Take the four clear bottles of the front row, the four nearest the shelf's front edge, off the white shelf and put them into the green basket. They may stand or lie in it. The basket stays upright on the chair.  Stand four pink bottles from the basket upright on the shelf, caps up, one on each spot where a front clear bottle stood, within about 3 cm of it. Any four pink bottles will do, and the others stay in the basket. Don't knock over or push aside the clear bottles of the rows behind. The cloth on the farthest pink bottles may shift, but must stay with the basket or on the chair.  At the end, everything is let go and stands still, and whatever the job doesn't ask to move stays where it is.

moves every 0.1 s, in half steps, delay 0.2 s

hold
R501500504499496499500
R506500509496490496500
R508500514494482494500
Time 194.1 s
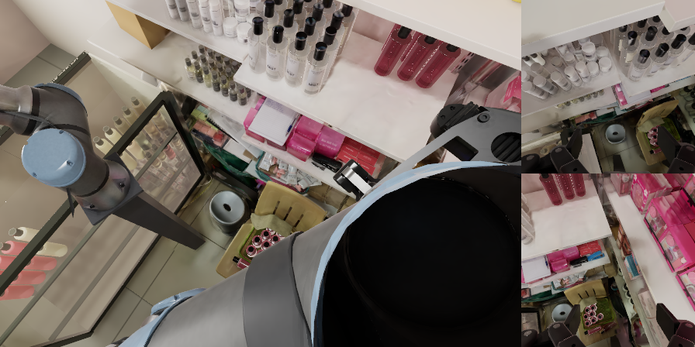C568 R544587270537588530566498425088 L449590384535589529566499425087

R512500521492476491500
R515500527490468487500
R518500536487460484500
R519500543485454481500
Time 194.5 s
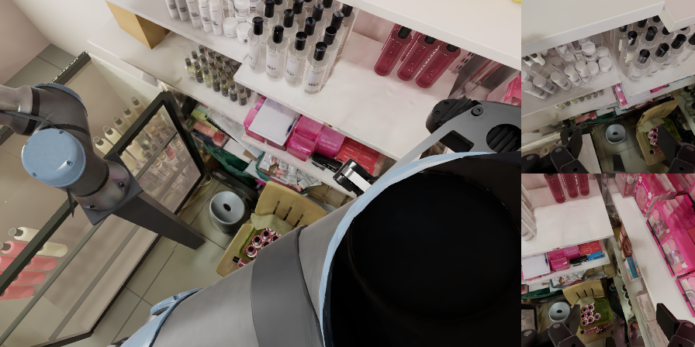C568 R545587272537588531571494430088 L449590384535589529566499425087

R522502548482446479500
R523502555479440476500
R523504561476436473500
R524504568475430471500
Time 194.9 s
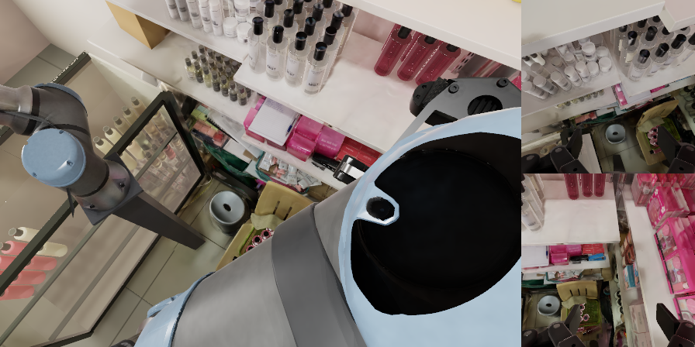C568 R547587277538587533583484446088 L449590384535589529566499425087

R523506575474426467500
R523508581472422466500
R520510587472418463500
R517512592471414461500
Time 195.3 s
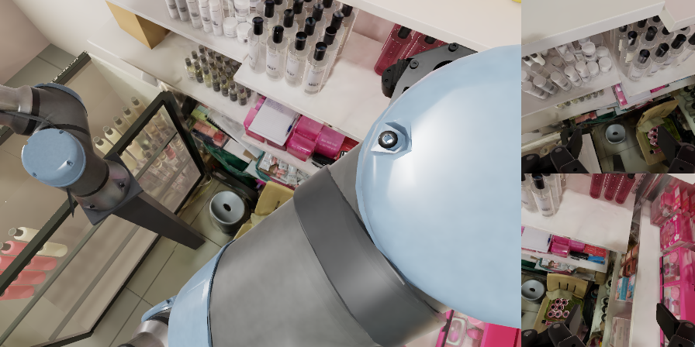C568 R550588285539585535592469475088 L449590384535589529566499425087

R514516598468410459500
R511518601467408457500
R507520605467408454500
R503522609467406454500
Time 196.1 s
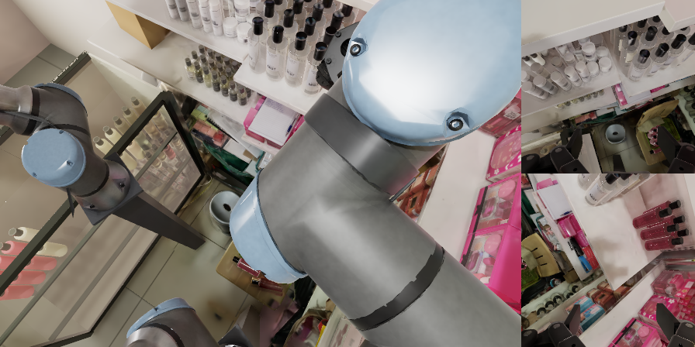C568 R553592309539582542564443551088 L449590384535589529566499425087

R479534616467406449500
R474536614468408447500
R470538613468410447500
R466540611468412447500
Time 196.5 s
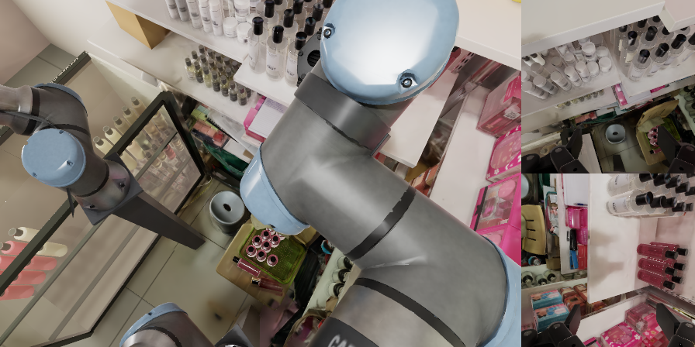C568 R551596323539580546526442577088 L449590384535589529566499425087

R460540608471414447500
R457542605472416449500
R456542601472418449500
R453542595474422450500
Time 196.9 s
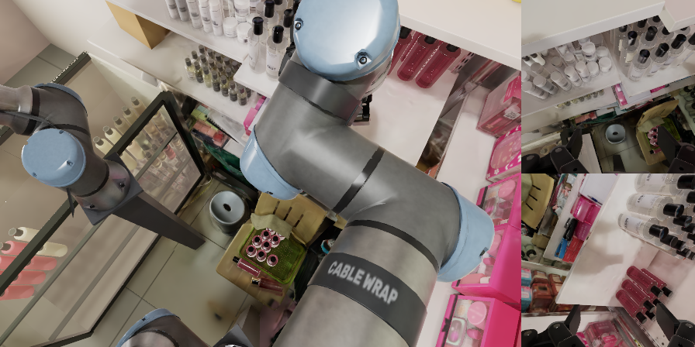C568 R547601336538577551483452586088 L449590384535589529566499425087

R452540591475426452500
R451540584478430454500
R451538578479436456500
R454536573482440459500
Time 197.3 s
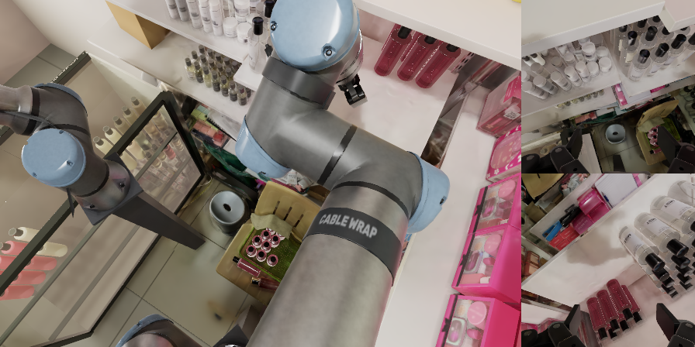C568 R541606348537575555448468579088 L449590384535589529566499425087

R455534566482446462500
R458532560485450464500
R461528552486456469500
R465524545489462472500
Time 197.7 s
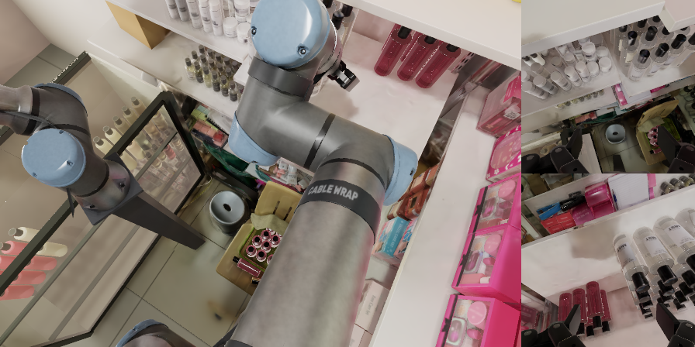C568 R536611356535574558426485565088 L449590384535589529566499425087

R470520538492468477500
R476516529493476482500
R481512521496482487500
R488508514497490491500
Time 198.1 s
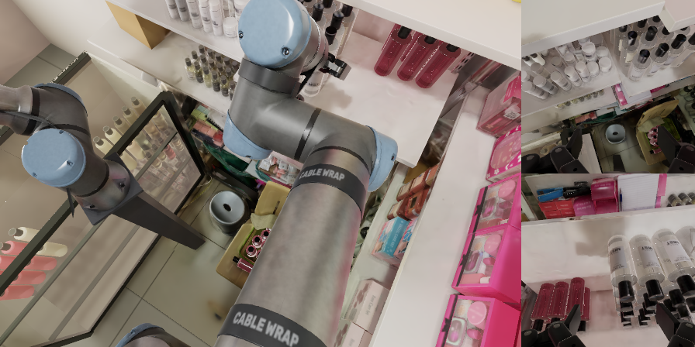C568 R532613361535572560416496553088 L449590384535589529566499425087

R494504508499494496500
R497502506
R497502503
hold
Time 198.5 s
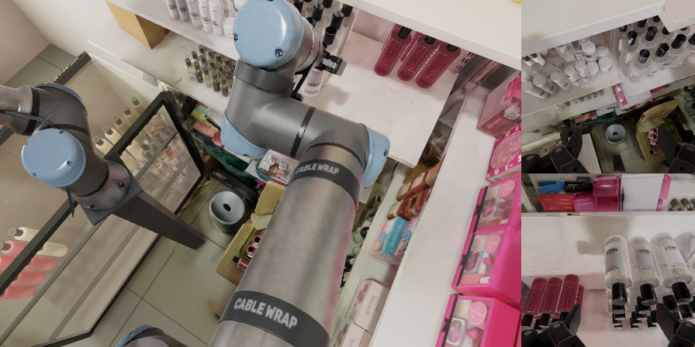C568 R530614363534572560413499550088 L449590384535589529566499425087

hold
hold
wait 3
R504504510500500500460
R508510520500500500460
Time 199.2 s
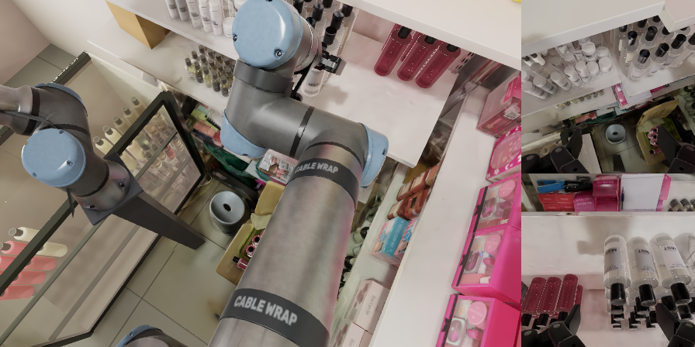C568 R530614363534572561413500549088 L449590384535589529566499425087

R512514530500500500460
R515516536
R516518540500500500468
R518520541500500500484
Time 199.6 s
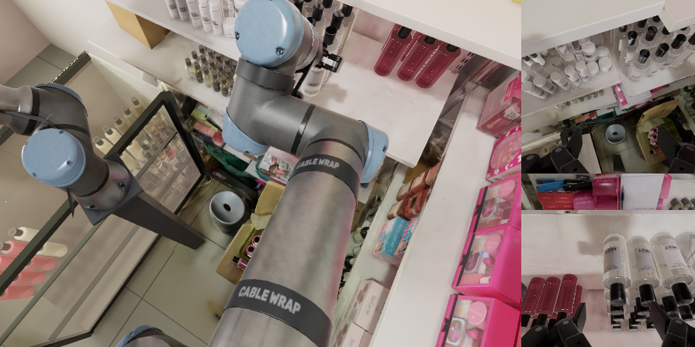C568 R531616365534572561413500549060 L449590384535589529566499425087

R518520541
R518520541
R515516536
R515520533
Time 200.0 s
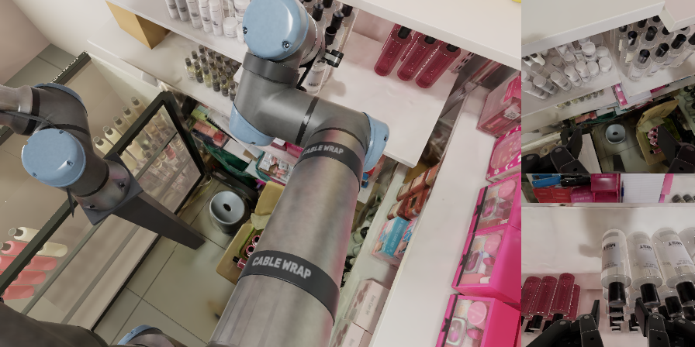C568 R533618370534572561413500549044 L449590384535589529566499425087

R515524530
R517528531
R517530531
R518532533
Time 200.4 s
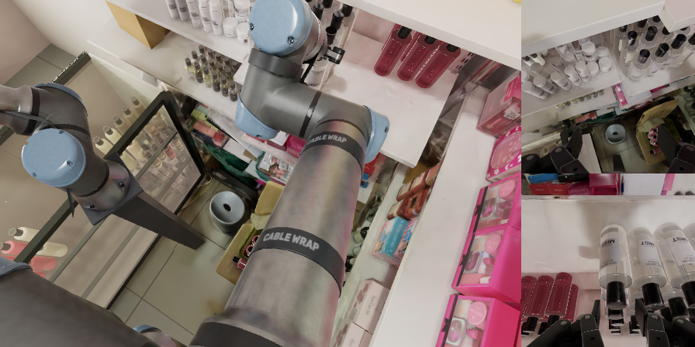C568 R535621374534572561413500549044 L449590384535589529566499425087

R519532531
R517528526
R515524521
R512520519
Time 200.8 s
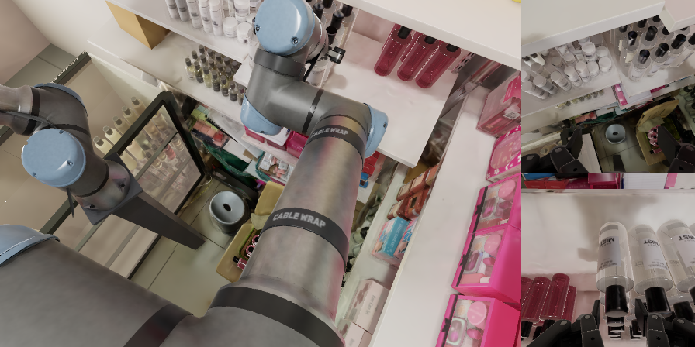C568 R536624378534572561413500549044 L449590384535589529566499425087

R510514513
R508512509
R506506506500500500460
R506504503500500500460
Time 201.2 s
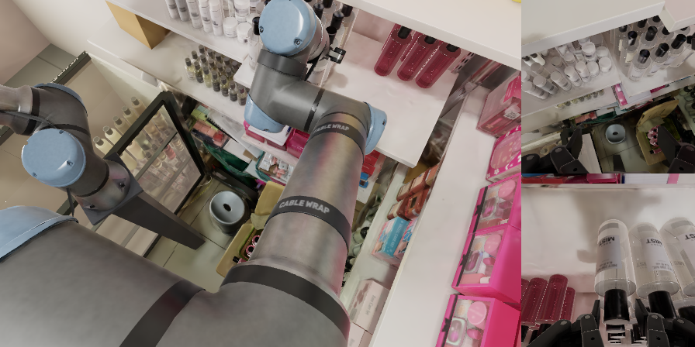C568 R537627380534572561413500549044 L449590384535589529566499425087

R504502501500500500460
hold
R503500500500500500467
R503500500500500500472
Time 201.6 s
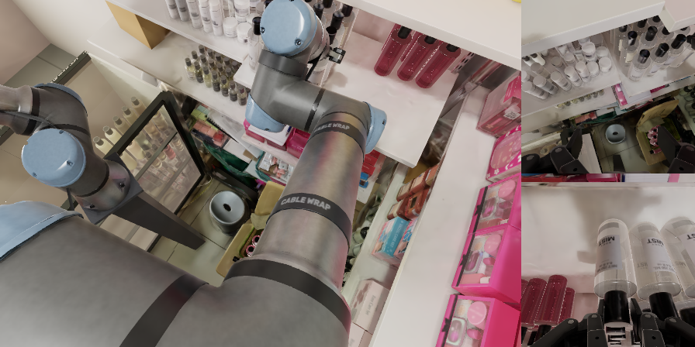C568 R538627381534572561413500549028 L449590384535589529566499425087

R499490490500500500472
R495482483500500500472
R490474476
R486466472
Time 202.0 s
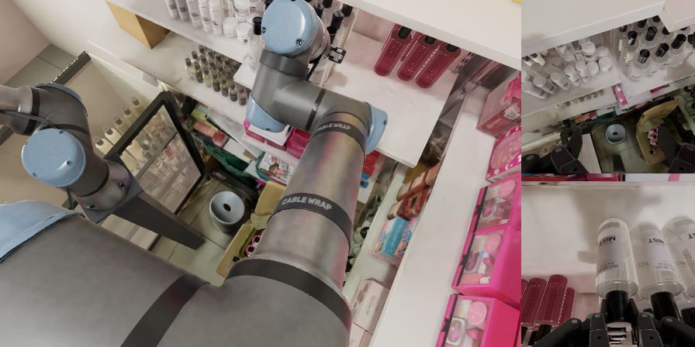C568 R538627380534572561413500549028 L449590384535589529566499425087

R486462469
R485460467
R485460467
R488468473
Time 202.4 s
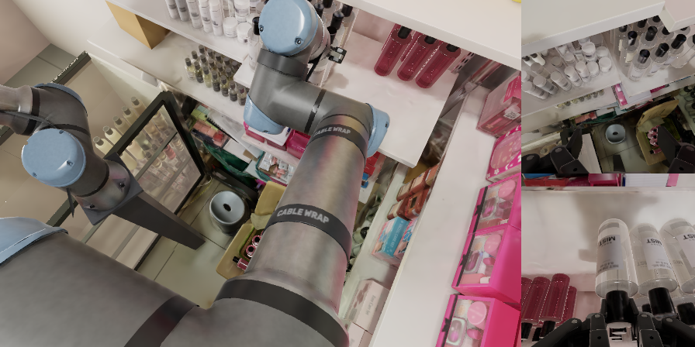C568 R537623377534572561413500549028 L449590384535589529566499425087

R490476481
R495484489
R496490493
R496494496
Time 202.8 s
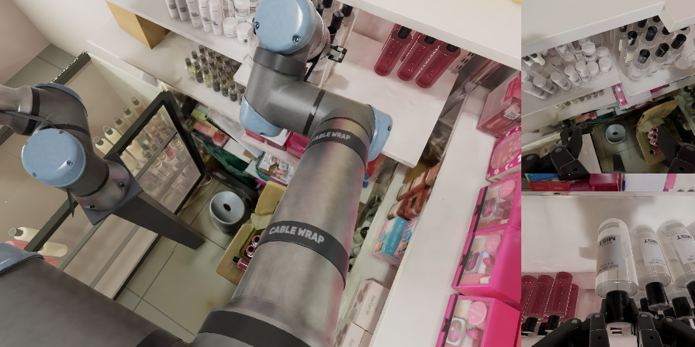C568 R536620374534572561413500549028 L449590384535589529566499425087

R497496497
R497496497
hold
hold
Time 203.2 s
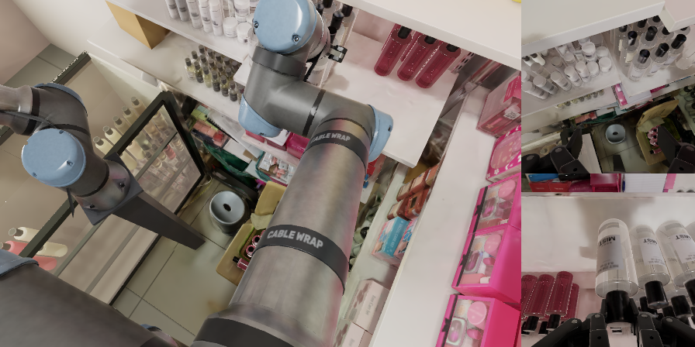C568 R536619374534572561413500549028 L449590384535589529566499425087

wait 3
R493502484
R474506439
R448514375
R422526314
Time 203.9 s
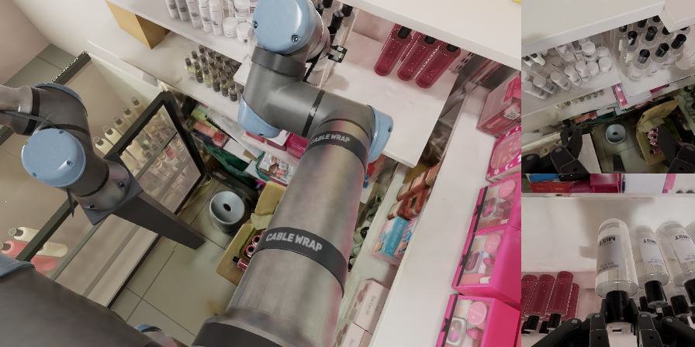C568 R535619372534572561413500549028 L449590384535589529566499425087

R404542272
R424538312
R425546319
R441542359
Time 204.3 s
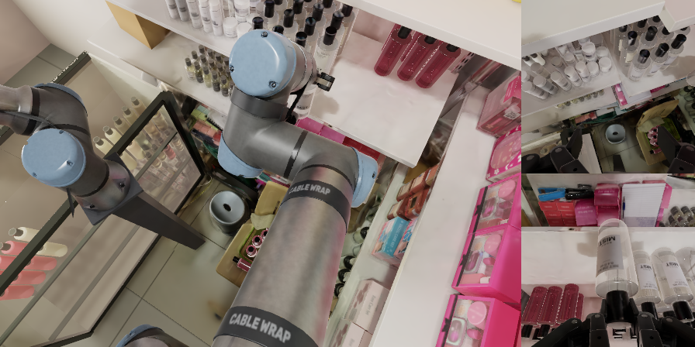C568 R525622351534572561413500549028 L449590384535589529566499425087

R459532400
R474520436
R488510464
R495504483
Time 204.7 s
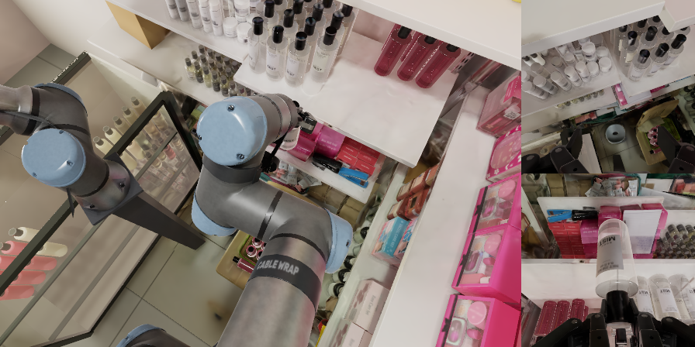C568 R519627335534572561413500549028 L449590384535589529566499425087

R499502493
hold
hold
hold
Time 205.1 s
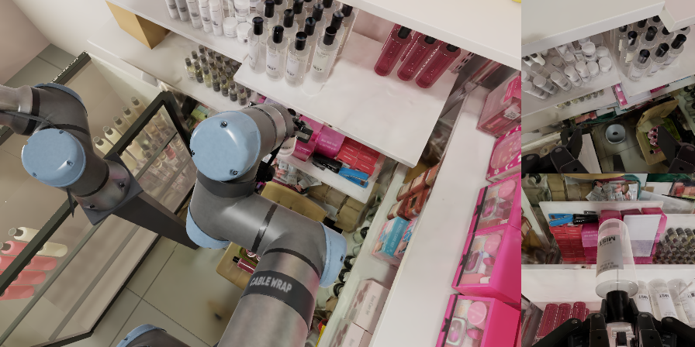C568 R518627333534572561413500549028 L449590384535589529566499425087

R503504503500502500490
R508518509497506503490
R514540517496512507490
R521570527494520511490
R525600537491528514490
R532632544491534517490
R535666547488542520490
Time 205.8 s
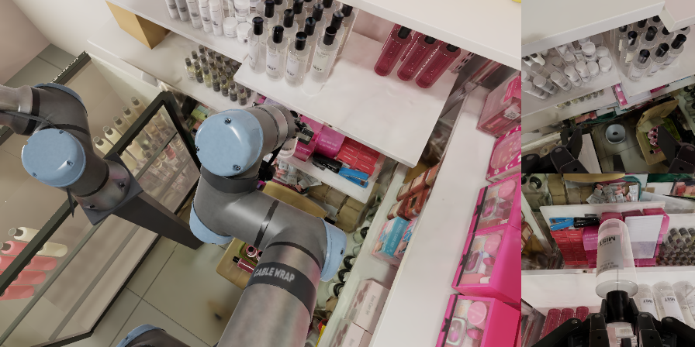C568 R520633335535574557416498554028 L449590384535589529566499425087

R536698549487550521490
R535728544486556520490
R531756537484562518490
R521704524488548514490
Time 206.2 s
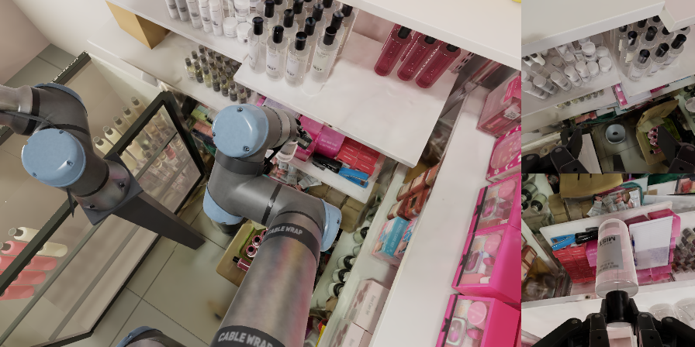C568 R524653340538580547428494569028 L449590384535589529566499425087

R515724513489550511490
R511744497489554508490
R507780482489562505490
R503728480490550504490
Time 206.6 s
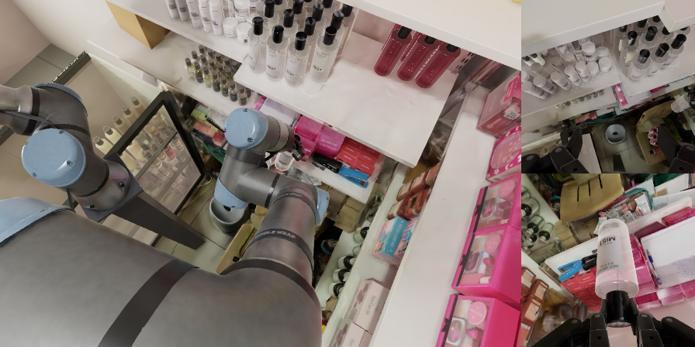C568 R527681343542584533445494583028 L449590384535589529566499425087

R498746463490552501490
R492760443490554496490
R491708450493542496490
R487730429493548493490
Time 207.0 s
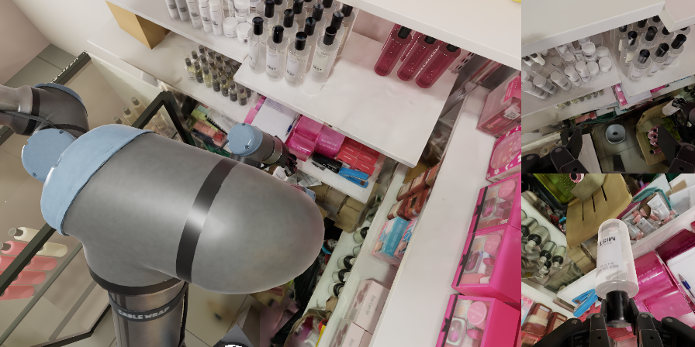C568 R528711340547586519466498594028 L449590384535589529566499425087

R482742406495550489490
R484694421496540490490
R479710398496542487490
R476716378496542484490
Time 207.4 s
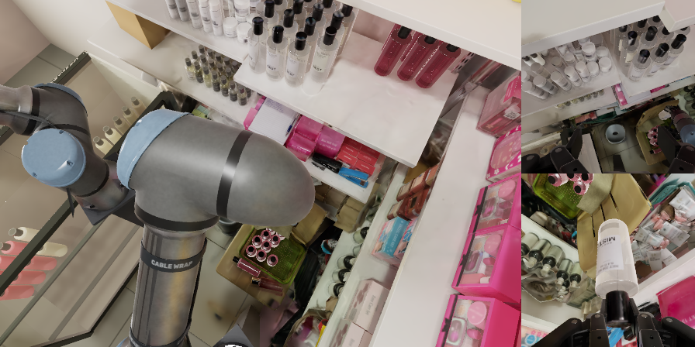C568 R527739331552585507485501599028 L449590384535589529566499425087

R472728354497544480490
R476678378497536483490
R476672367499534482490
R477660361499532482490
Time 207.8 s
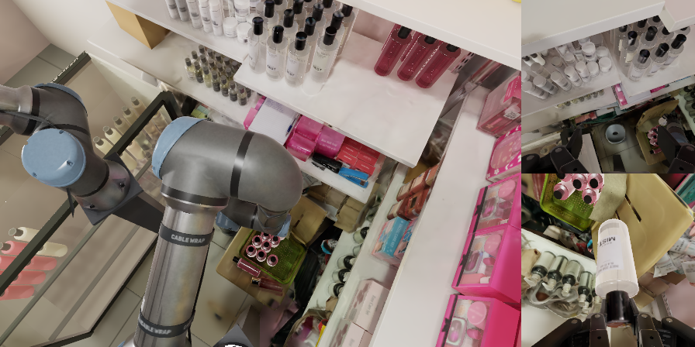C568 R524764317558582496503503600028 L449590384535589529566499425087

R475658351500530480490
R477646350500528480490
R479626361500524480490
R483600382500520483490
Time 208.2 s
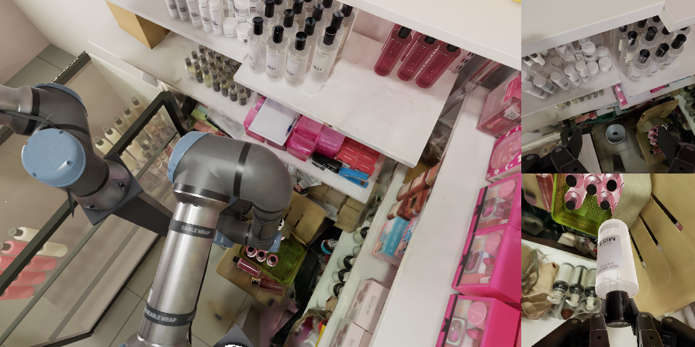C568 R521783301563577488516502599028 L449590384535589529566499425087

R487572412502514487490
R491546442500510492490
R495528466500504494490
R496516482
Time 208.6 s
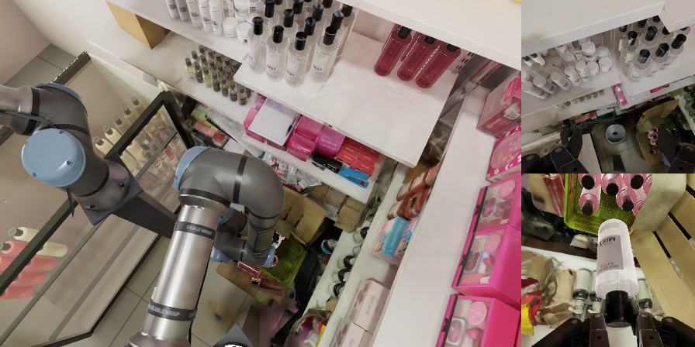C568 R520794288566573483524500597028 L449590384535589529566499425087

R497508491
R497504494
R497504497
hold
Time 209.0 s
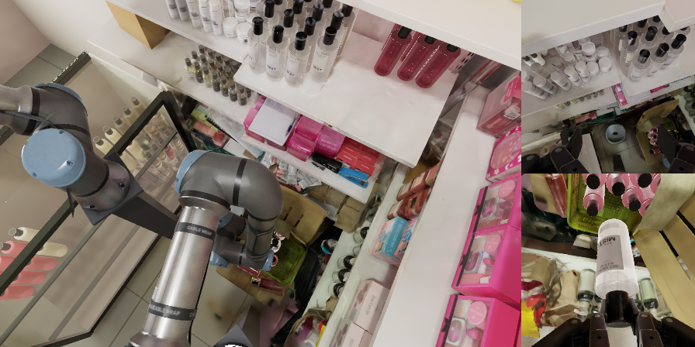C568 R519796286567572483525500597028 L449590384535589529566499425087

hold
hold
hold
hold
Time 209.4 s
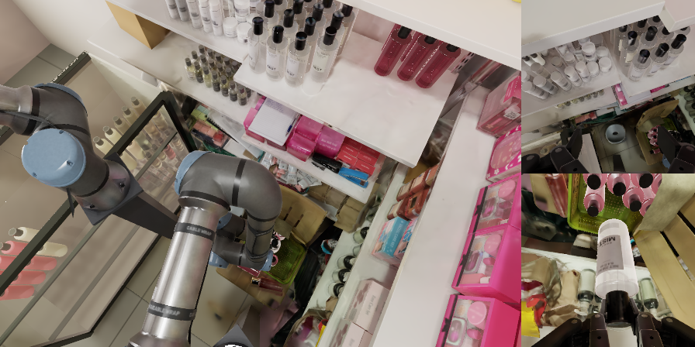C568 R519796285567572483525500597028 L449590384535589529566499425087

hold
R511504500
R521510499
R531518498
R538522496500498500490
R543524495
R543524495500496500490
R543524495
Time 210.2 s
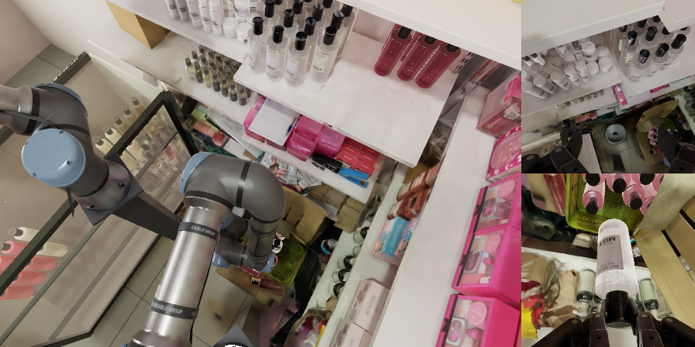C568 R522798285567572483524500597028 L449590384535589529566499425087

R544524496500496500490
R535520496
R535520496
R535522496501496501490
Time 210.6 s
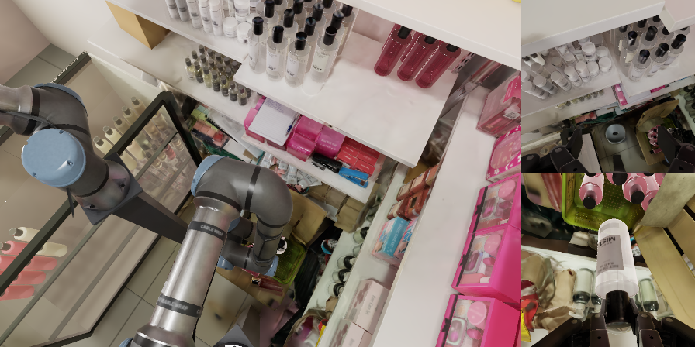C568 R527801285568572484523501597028 L449590384535589529566499425087

R538522496
R541524496
R543524495501496499490
R543526495
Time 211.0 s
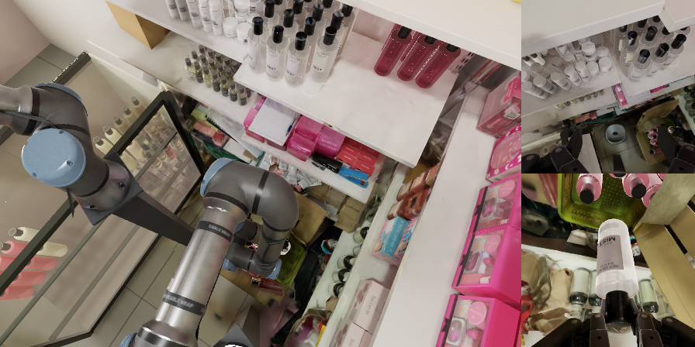C568 R532804284568572485521500598028 L449590384535589529566499425087

R543526495
R543526495500496500490
R535520496
R534522498
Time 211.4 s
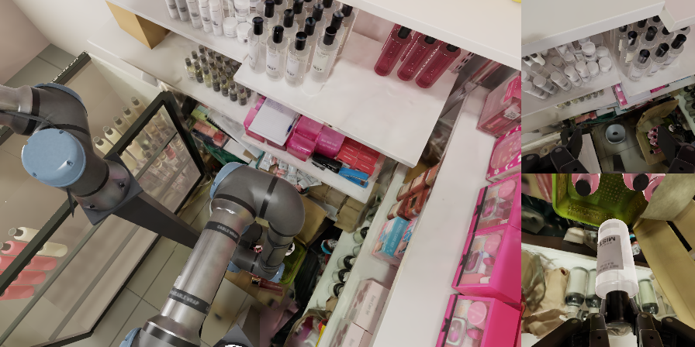C568 R537807284568572486520500598028 L449590384535589529566499425087

R534522498
R531520498500498500490
R533524496
R533528496500496500490
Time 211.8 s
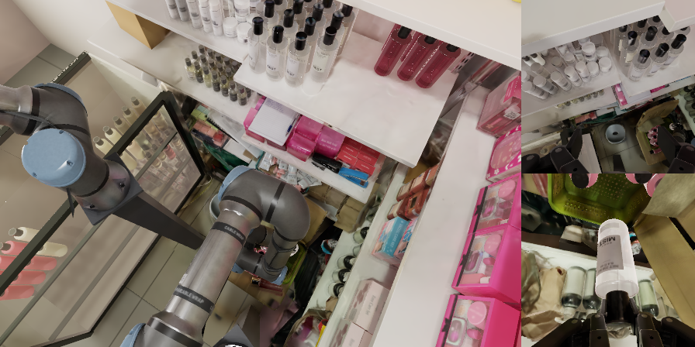C568 R541809283568572487519500598028 L449590384535589529566499425087

R527526496
R524532496
R521536499
R520540497
